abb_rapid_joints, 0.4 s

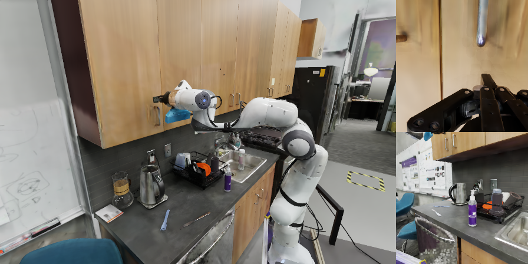R joints -27 -12 25 -97 -68 154 72, 677 -33 827, 88 -46 -8, 46 89 -1, 1. Camera 160 821 951, 31 -90 -30, -95 -33 0
MoveAbsJ [-26.7,-12.4,24.5,-96.7,-68.5,153.9,72.5], vmax, fine, tool0;
g_MoveTo 1.1;

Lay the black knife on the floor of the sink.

MoveAbsJ [-23.0,-25.8,21.2,-111.8,-60.8,153.8,70.8], vmax, fine, tool0;
g_MoveTo 38.7;
